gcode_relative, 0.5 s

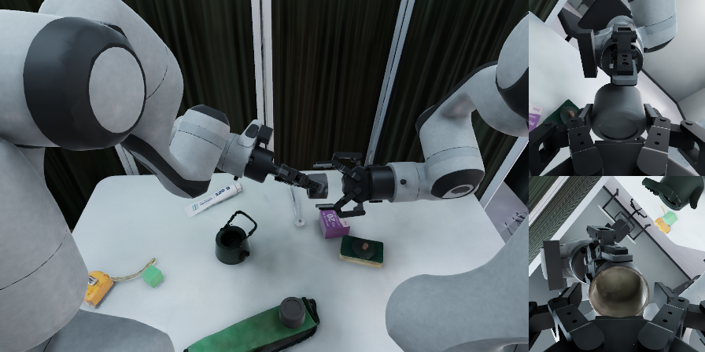R 395 -92 245, -5 100 -1, -71 -4 -70, 80. L 399 -83 240, -24 -92 -30, -71 -4 71, 54. Camera -152 0 781, 73 4 -68, 2 -100 -3

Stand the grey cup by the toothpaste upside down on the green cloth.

T1 G91 G1 X-0.4 Y0.3 Z-0.1 A0.0 B0.0 C0.0 S79.9
T2 G91 G1 X-0.1 Y0.3 Z0.0 A0.0 B0.0 C0.0 S13.9
